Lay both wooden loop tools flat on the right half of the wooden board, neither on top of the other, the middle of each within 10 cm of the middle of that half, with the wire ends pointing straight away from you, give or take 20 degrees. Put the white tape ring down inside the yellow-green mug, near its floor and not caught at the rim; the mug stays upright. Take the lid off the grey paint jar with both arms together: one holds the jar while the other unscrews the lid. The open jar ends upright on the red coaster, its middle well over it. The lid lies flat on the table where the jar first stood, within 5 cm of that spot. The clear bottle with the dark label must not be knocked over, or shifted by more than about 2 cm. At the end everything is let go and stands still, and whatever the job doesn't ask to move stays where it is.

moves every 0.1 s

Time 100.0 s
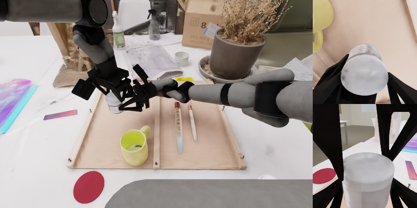C546 R462594338413500451451500587059e560557303 L463589339500600499413501550060e435503278

R500499500500500500460
R500499500500500500460
L500499500500491500490
L500499500500481500490
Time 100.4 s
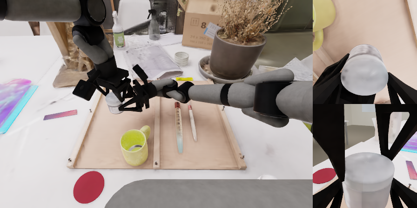C546 R462594338413500450450500587059e560557303 L463589338501600499409501542060e436502277

L500498501501467501490
R500497501 L501497502501458501490
R500497502 L500496503501455501490
R500497502 L499495504501455502490
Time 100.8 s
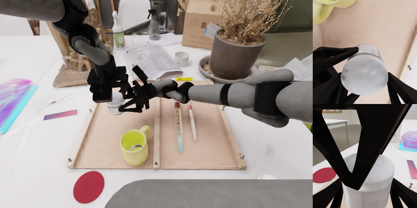C546 R462595337413501450450500587059e560557303 L463590338502600498402501482060e439496273

R499497501 L499495504501454502490
R500497501 L498496502501454502490
R500498501 L498496501501453501490e490494481
R499498500 L497495501500453501490e490497485
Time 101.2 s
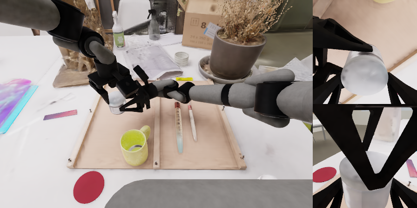C546 R463595338413501451451501587059e560557303 L464589339500600500435500424060e439493267

R499498499 L497496500500461500490
R499498499 L497498498500469501490
L497496499500483501490
L497495499499495501490
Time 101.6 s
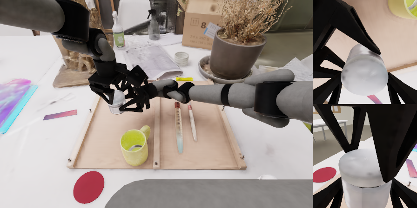C546 R463595338413501451451501587059e560557303 L463589339500600500465500406060e438492265

L498495498
L498493499e495500496
L498495499e495501497
L497499497
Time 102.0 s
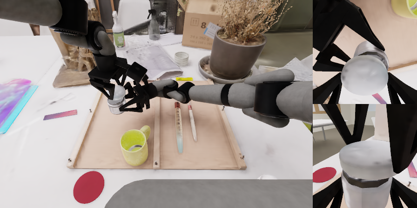C546 R463595338413501451451501587059e560557303 L464585341501600502464502407060e437492264

L496504494
L496503495
L496503495
L496503495
L497502496
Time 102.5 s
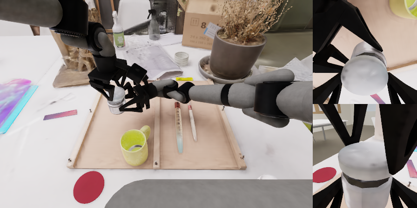C546 R462595338413501451451501587059e560557303 L464586340500600501465501406060e437492264

L497501498
hold
hold
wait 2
R500499500500500500508 L496492500500500500508
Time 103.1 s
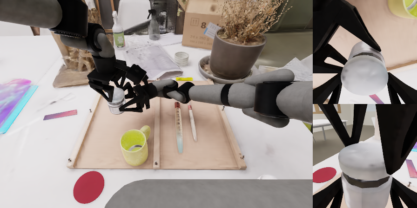C546 R462595338413501451451501587059e560557303 L463586339500600499465499406060e437492264

L493485500
L481488498
L470492499
L462497497
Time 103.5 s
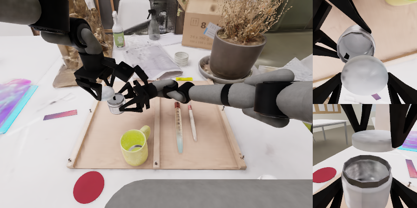C546 R462595338413501451451501587059e560557303 L454583338499600499466499406060e434492260

L477497498
L480498496
L473498494e487506487
L463498493e484508484
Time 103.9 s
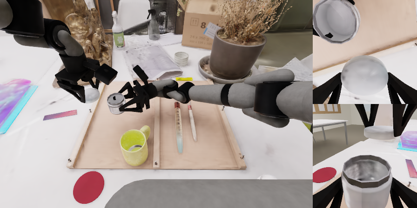C546 R462595338413501451451501587059e560557303 L443583335499600499465499406060e430494255

L476498496
L480497495
L475496493
L466497491
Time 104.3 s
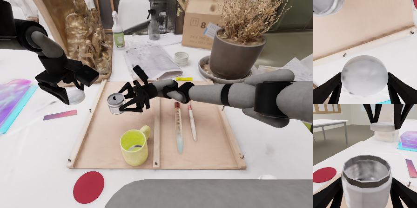C546 R462595338413501451451501587059e560557303 L432583333500600500465500406060e427496251

L476499493
L480500490
L475498488
L466498485
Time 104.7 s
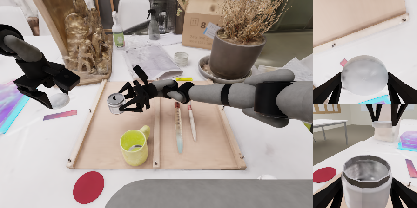C546 R462595338413501451451501587059e560557303 L423583330500600500465500406060e425497247

L477499490
R498499494501501498500 L481499488e493505488
R495499488502501497500 L477499484e492506486
R495501485503501496500 L470499481
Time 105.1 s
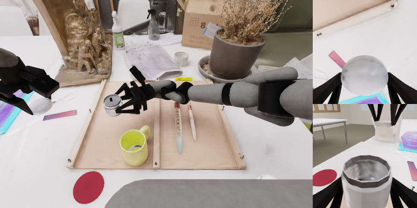C546 R460594335413501451451500587059e561555303 L413583324500600500465500406060e422499242

R499502493502502497500 L480499488
R497503486503502494500 L482498487
R492502476504504492500 L478498482
R490501469505503491500 L472498478
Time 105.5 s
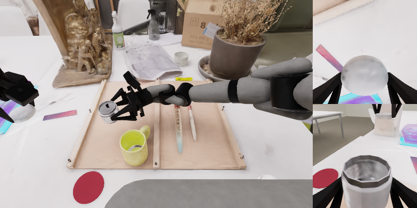C546 R457595327411511456456500590059e565549303 L402583316500600499465499406060e421501238

R495500483503502494500 L480498486
R495500482503502494500 L485499485
R493503475504505491500 L482498480
R490503464505504490500 L475498475
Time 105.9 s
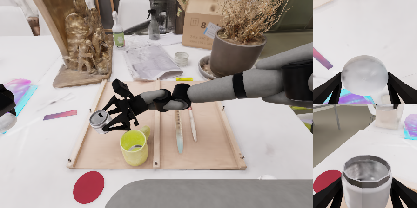C546 R453595317410521461460501592059e567542303 L393583308499600498465498406060e420502233

R493499480504502494500e503488499 L483498485
R494500481504502494500e502489499 L486499486
R491500477504505492500 L483500481
R488498468505504491500 L477501474
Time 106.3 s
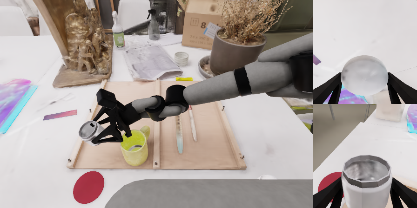C546 R450595307411533467465500594059e567536302 L385584300499600498465498406060e420503230

R493500477503501494500 L485500483
R492501477502502494500 L488506486
R491503473502505491500 L485513484
R489502464503504490500 L481517478
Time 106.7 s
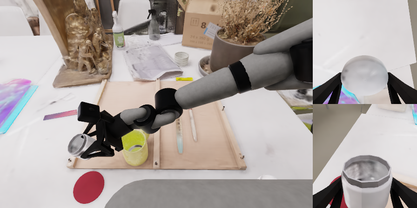C546 R447596298414542472469500595059e564531302 L379586294499600499465499406060e419504228

R491499475502501494500e490495501 L488511485
R493508479502502494500e489503502 L492515491
R491515479502504493500 L491523492
R487514469502503493500 L488531486
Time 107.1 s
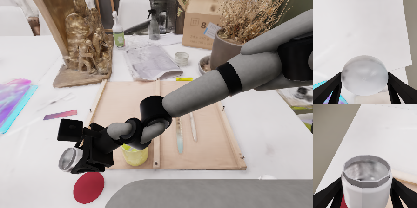C546 R442599288418553479474499597059e557531303 L372596286499600500467499406060e418506232

R492509473500501495500 L495519493
R498518487 L497519498
R500530498 L495526501
R501539498500501498500 L493534496
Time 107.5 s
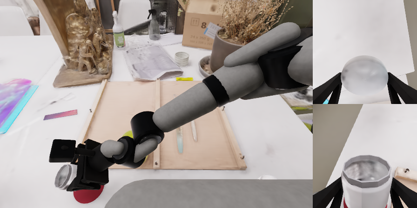C546 R441608282420556479475501597059e552536304 L369606284500600500466499406060e417508238

R499521496 L496522498e495508512
R497511498e499515500 L496520499
R499512501e500514500 L495523498
R500514502 L495526493
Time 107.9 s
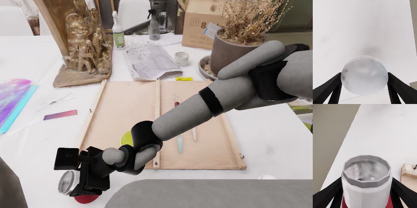C546 R440613281420555478475501597059e551541304 L366614282500600499466499406060e415511243

R501513501 L498520500
R501510499 L499512504
R501507500 L500510504
R501506500 L500509505
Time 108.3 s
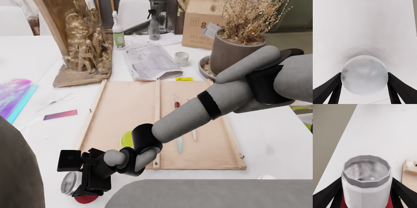C546 R440617281420556479475501597059e551544304 L365622280500600498466498406060e414515248

R502507500 L501508506
R502507500 L501506507
R501505500 L501504507
R501505499 L501503507
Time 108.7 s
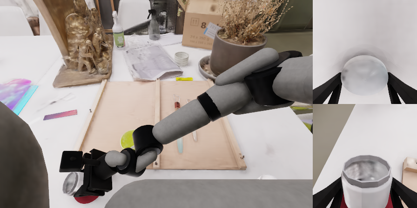C546 R440618282420556479475501597059e551545304 L365625280500600497466497406060e414517250

R501505499e502507499 L500503507
R501505500e503508499 L500504508
R501504501 L501503508
R502504501 L502501508
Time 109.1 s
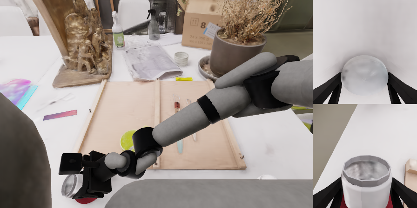C546 R440618281419555479474500597059e551546304 L365626279500600497466497406060e413518251

R502504501 L502499508
R502503502 L502499508
R501503502 L502499508
R502503502 L502499508
R502504501 L502499508
R501503501 L502499508
R501503502 L502499508
R502503502 L502499508
R502503502 L502499505
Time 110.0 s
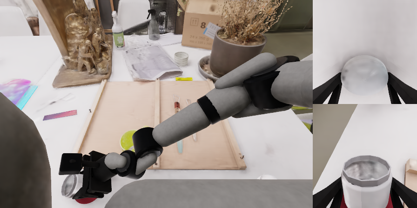C546 R440618281419555479474500597059e551547304 L365626281500600499465499406060e413518252

R501503502
R501503502
R501503502
R502503502
R502503502501500499516 L500499499500500500514
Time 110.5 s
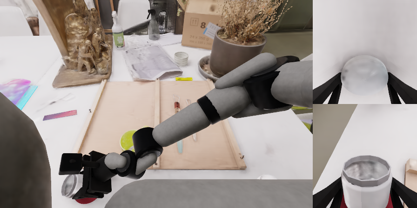C546 R440619281419555479474500597062e551547304 L365626282500600499465499406062e413518252

R501503502501500499516 L500499500500500500512
R501501502500501499510 L500499500500500500507
hold
hold
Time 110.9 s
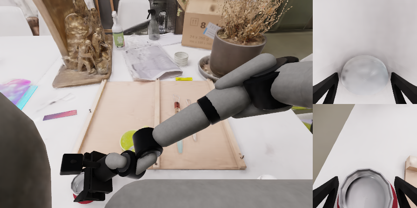C546 R440620281420556479475500597074e551547303 L365626282500600499465499406071e413518252

hold
R507492502 L499493500
R514486504 L500488500
R520477507 L500483500
R522471509 L501482497
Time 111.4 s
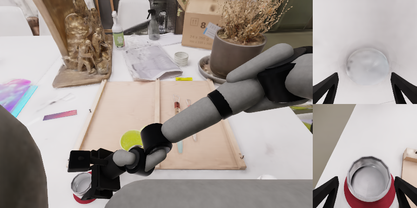C546 R447615282421557479475500597074e557541303 L365622283499600501465500406071e414516250

R518469510 L501484496
R513467510 L501485495
R509466507e520479495 L501486495
R505468506e517483495 L501487495
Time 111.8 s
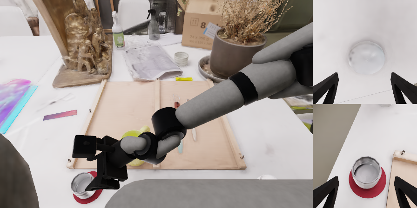C546 R452603284420556479475500597074e565532302 L365616283499600501465500406071e414513246

R506476504 L501490496
R504483503 L502493496
R503476504 L502489496
R505468503 L502483497
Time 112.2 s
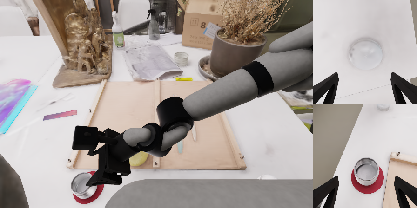C546 R455598284420557479475501597074e568528301 L365613282499600500465500406071e415512244

R503476503 L501488497
R501490503 L501495498
R500497501 L502499498
R499497500 L503500497
R499496500 L502500497
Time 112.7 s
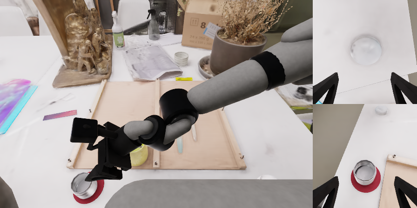C546 R456593285420556480475500597074e570524299 L364610283499600500465500406071e415510242

R499496500 L502500497
R499496500 L501499498
R499496500
R499497500
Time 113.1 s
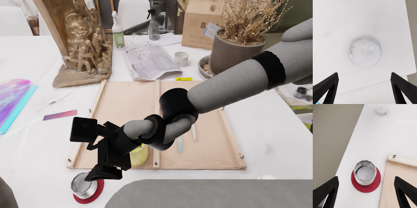C546 R455592285420556480475500597074e570524299 L365610282499600500465499406071e415510242

hold
hold
hold
hold
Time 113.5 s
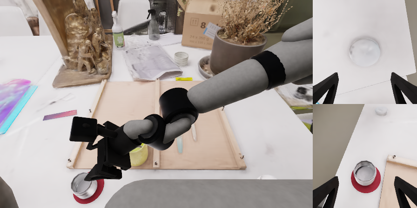C546 R455592285420556480475500597074e570524299 L365610282499600499465499406071e415510242

hold
hold
hold
hold
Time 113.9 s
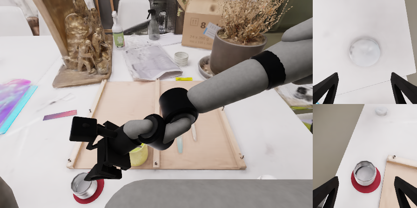C546 R455592285420556480475500597074e570524299 L365610282499600499465499406071e415510242

hold
hold
hold
hold
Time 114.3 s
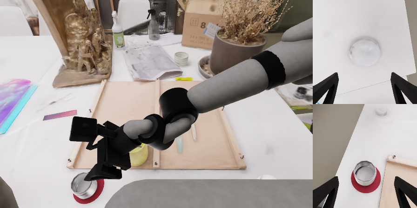C546 R455592285420556480475500597074e570524299 L365610282499600499465499406071e415510242

done
